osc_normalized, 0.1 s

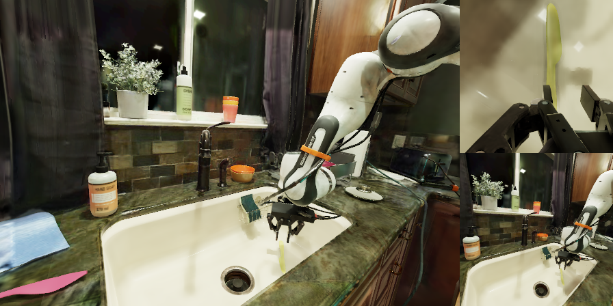R 517 61 -141, 3 -3 -100, 72 69 0, 38. Camera 100 608 309, 82 -54 -19, -53 -84 7

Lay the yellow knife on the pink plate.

[0.002, -0.001, -0.002, 0.000, 0.000, 0.000, 0.14]
